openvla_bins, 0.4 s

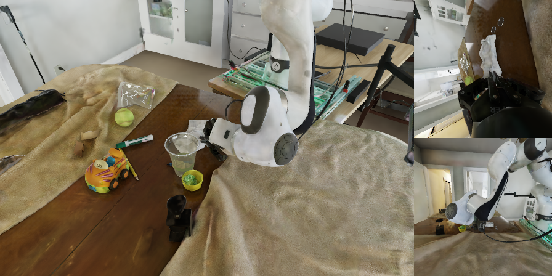R -8 3 865, -51 -6 86, 30 92 24, 8. Camera 605, 1 -77 -64

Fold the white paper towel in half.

129 128 128 128 128 128 69
